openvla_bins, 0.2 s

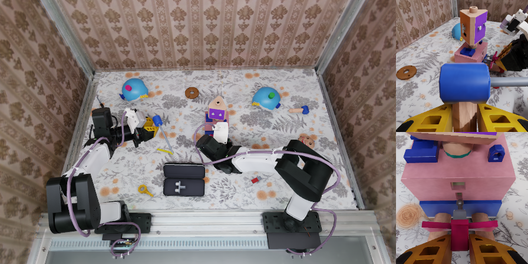R 79 32 997, 1 -38 93, 100 0 -1, 13. L -159 -22 906, 87 -25 42, 44 78 -44, 18. Camera 958, -3 -49 -87

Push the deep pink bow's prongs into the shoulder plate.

128 129 127 128 128 128 0 128 128 128 128 128 128 0
